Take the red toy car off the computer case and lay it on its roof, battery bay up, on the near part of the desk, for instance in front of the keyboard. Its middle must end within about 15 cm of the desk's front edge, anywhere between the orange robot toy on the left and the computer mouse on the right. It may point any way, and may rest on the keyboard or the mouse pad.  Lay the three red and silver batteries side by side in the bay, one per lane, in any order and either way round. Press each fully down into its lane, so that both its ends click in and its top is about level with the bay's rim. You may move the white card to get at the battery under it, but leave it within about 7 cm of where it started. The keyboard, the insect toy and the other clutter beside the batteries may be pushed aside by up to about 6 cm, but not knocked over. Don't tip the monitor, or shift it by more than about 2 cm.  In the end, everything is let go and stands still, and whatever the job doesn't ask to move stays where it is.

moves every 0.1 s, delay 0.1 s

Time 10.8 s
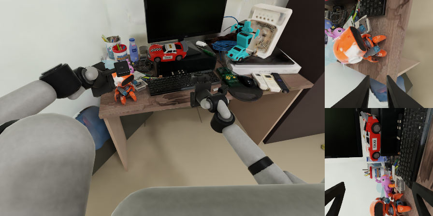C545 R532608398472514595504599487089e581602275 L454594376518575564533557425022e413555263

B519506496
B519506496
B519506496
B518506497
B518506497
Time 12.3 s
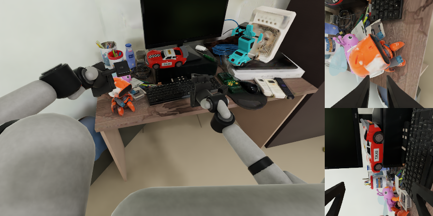C545 R536609396474514596504599487089e581603272 L457596376519575564531557424022e414556264

B519506497
B519506497
B518506497
B518506496
B518506496
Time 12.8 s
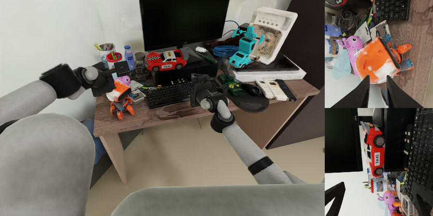C545 R533611392474514596504599487089e578605268 L454597372519575564531557424022e411558260

B519506496
B519506496
B519506497
B519506497
B518506496
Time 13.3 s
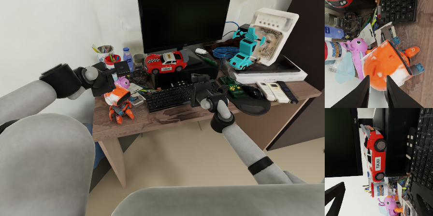C546 R531608391473514595504599487089e578602268 L453594371519575564531557424022e410555259

B518506496
B518506496
B519506496
B519506497
B519506497
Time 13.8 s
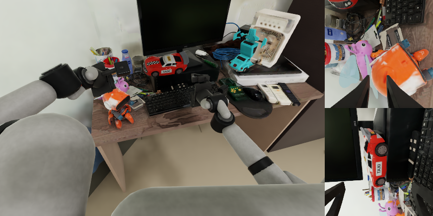C546 R531610392474514596504599487089e576604268 L452596372520575564531557424022e409556260

B519506496
B519506496
B518506496
B518507496
B518507497
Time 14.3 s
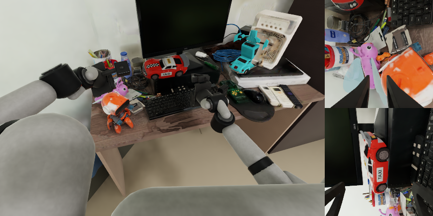C546 R526610393474514595504599487089e572604269 L447596372519575564531557424022e404556260

B519506497
B519506497
B519506496
B519506496
B518506496
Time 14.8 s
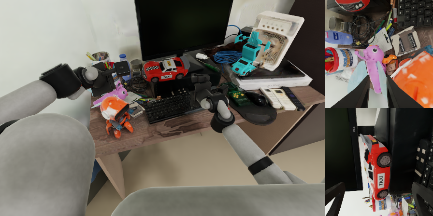C545 R532606395474514595504599487089e578600272 L453593375519575564531557424022e410553263

B518506496
B518506496
B518506496
B519506497
B519506497
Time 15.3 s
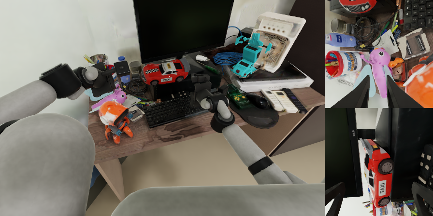C545 R530608396474514596504599487089e575603272 L451595376520575564531557424022e408555265

B519506497
B519506496
B518506496
B518506496
B513505498
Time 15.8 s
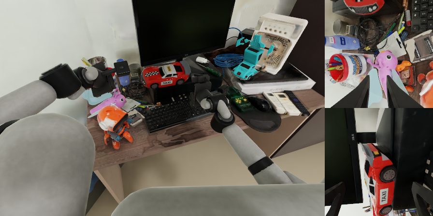C546 R532609393474514596504599487089e578603269 L453595373519575564531557424022e410555261

B509504499
B505502499
hold
hold
hold
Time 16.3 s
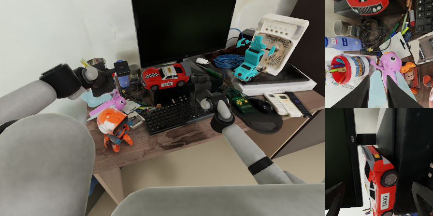C545 R535607394474514595504599487089e580601272 L456594374519575564531557424022e413554262

hold
R500500511
R500499523498500500500
R498496529497500500495
R499491531497501500495e501479533
R500493530497501499494e504476533
R499494527498501498500
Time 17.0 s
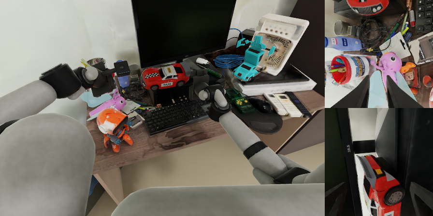C545 R534607406475520595505598480083e579596282 L456594374519575564531557424022e413554262

R501496519
R498501513
R498506511499500500500e504485514
R499506509e507484512
R496499506
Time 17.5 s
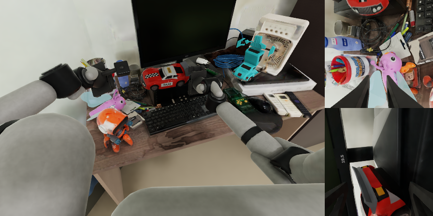C545 R533609413475523594505597477081e578589290 L456594374519575564531557424022e413554262

R496500503
R496504501
R492503500
R491501500e501494504
R490501500e502493505
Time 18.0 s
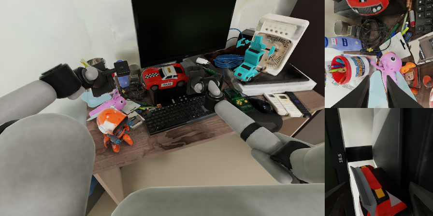C545 R532609414477523595505597478081e578587292 L456594374519575564531557424022e413554262

R493499500
hold
hold
hold
hold
hold
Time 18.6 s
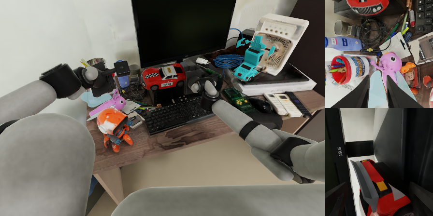C545 R530609414476522595505598478081e578586293 L456594374519575564531557424022e413554262

hold
hold
hold
R500500498506500498490
R500499497513500496490
R499501496515500494489
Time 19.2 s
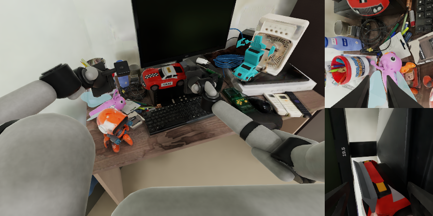C545 R530606414477513596507599489071e578586292 L456594374519575564531557424022e413554262

R498507495514501494495
R498506497514501495491
R496504499514501495494
R495503499508500497483
R495503499502500499487
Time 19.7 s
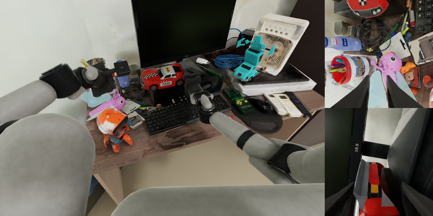C545 R530609413479493597516598511056e576589291 L456594374519575564531557424022e413554262

R497501499500500500490
R498501499501500500490
R498501499501500500490
R498501499
hold
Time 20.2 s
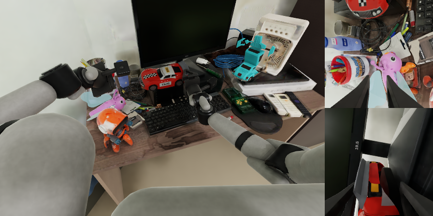C545 R529609413479492597515598511056e576589290 L456594374519575564531557424022e413554262

hold
hold
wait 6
R505496491499496499490
R510491482498493499490
R517482472495487495490
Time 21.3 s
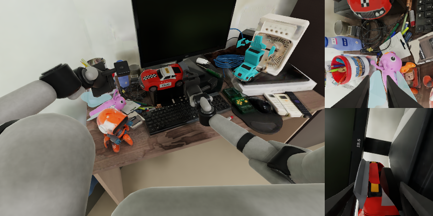C545 R531609409474493596517598511056e582587288 L456594374519575564531557424022e413554262

R518474468493483491490
R518467469497482484490
R518463475501483480490
R514464481505485477490
R512464485508486476490
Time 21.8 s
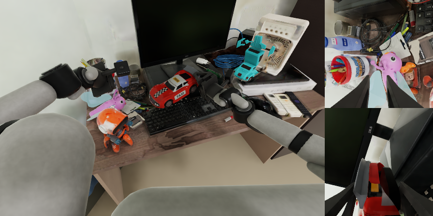C545 R540599395449510586541590513056e605575280 L456594374519575564531557424022e413554262

R513470490510488476490
R513473492511489476490
R513474494513490477490
R510473495514490478490
R507474496515491478490
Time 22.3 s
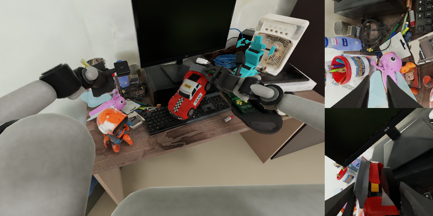C545 R548591390441519578569562537056e615559278 L456594374519575564531557424022e413554262

R505475496515491478490
R501476496516492478490
R500477498516493478490
R496477498517494479490
R495477499518494480490
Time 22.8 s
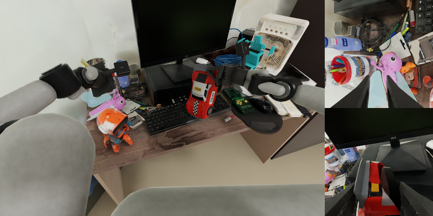C545 R550585388440524576580518558056e618551277 L456594374519575564531557424022e413554262

R494480497519495480490
R494483496519496479490
R491487494519497480490
R489490493520498480490
R488494490520499480490
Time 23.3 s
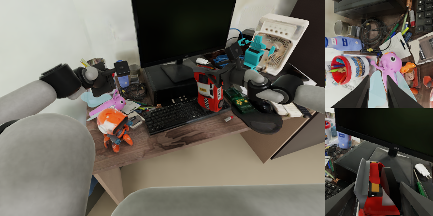C545 R547584384442523579573470562056e619549276 L456594374519575564531557424022e413554262

R487497489520499481490
R486499488520500481490
R487503487520501480490e499516497
R483507481519500480490e498522494
R483511477519501481490
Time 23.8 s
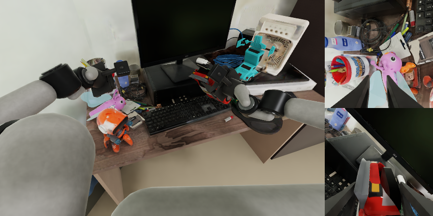C545 R542589377448516584551427545056e618555274 L456594374519575564531557424022e413554262

R483519470518503481490
R481520466518503481490
R479525462518503482490
R480529462517504481490
R474533463514503483490
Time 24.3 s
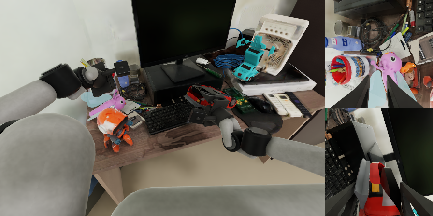C545 R534605359457509590517403518056e614572266 L456594374519575564531557424022e413554262

R469536466511502486490e474544481
R472537476508503489490e470544481
R474538481505504492490
R483532490503503496490
R492524498503502500490
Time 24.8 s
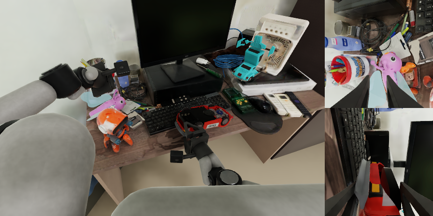C545 R522629344461510592497401510056e603590258 L456594374519575564531557424022e413554262

R497505504504501502490e488514490
R500493507504501502490e494508493
R499488505503500502490
R498489504503500501490
R499489504503500501490
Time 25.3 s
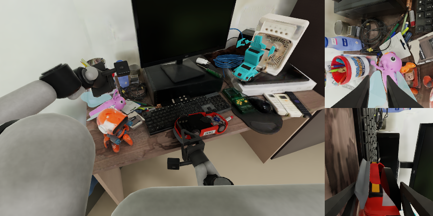C545 R521633344461509592498400509056e599594255 L456594374519575564531557424022e413554262

R499490504
R500491504
R500493504
R500494503
R500497502
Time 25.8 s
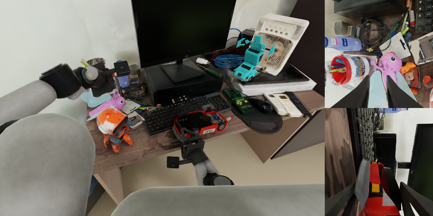C545 R521631345461507592499400507056e599594255 L456594374519575564531557424022e413554262

hold
hold
hold
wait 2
R500504500
R500508499
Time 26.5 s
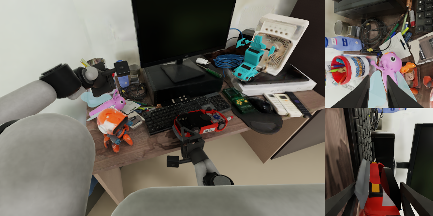C545 R521631346461506592499400506056e599595254 L456594374519575564531557424022e413554262

R500508499
R499508498e492510482
R499509497e490513478
R498513494497499501490
R494515491496498501524
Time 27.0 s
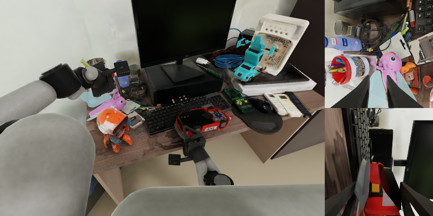C545 R522633346461504592499400504056e596598251 L456594374519575564531557424022e413554262

R497512495497499500524e491508486
R499508497498500500518e492507486
R498511494496500501500
R496512492495500501500
R497511493495500500500
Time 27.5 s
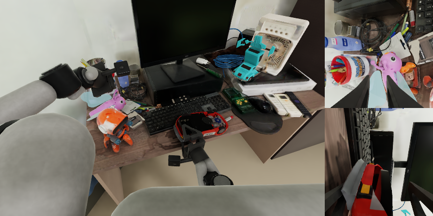C545 R522632348461502592499400501079e594600248 L456594374519575564531557424022e413554262

R497511493495499500500
R497511493495499500500
R498509494497500500500
R499506496
R499503498
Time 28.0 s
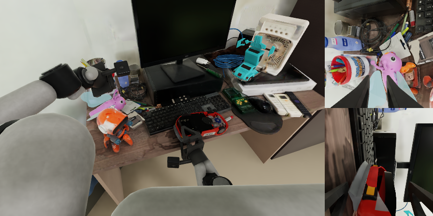C545 R521634346461504592499400504079e594600247 L456594374519575564531557424022e413554262

R500502500
hold
hold
R505501487
R508501475
R510495468496499499500
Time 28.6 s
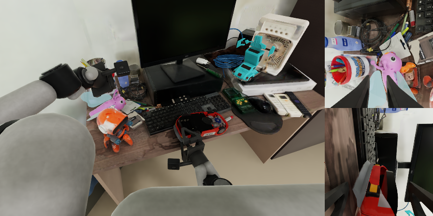C545 R522635342461506592498400506079e597598245 L456594374519575564531557424022e413554262

R509488470493499497500e521484474
R507471483485498492489e530475487
R506463492479498489489
R509456502478497488486
R515460508479497487493
